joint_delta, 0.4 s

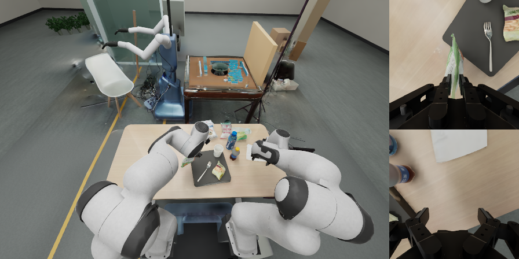R joints -4 -18 -22 -155 -10 138 -37, 352 -417 185, 0 0 -100, -43 -90 0, 85. L joints -21 -21 -10 -147 9 130 -36, 379 56 261, 14 13 -98, -70 -69 -19, 15. Camera -108 70 1106, 63 -3 -78, -2 -100 3

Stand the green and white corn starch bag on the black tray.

R500500500500500500500501 L505608456606516481394499
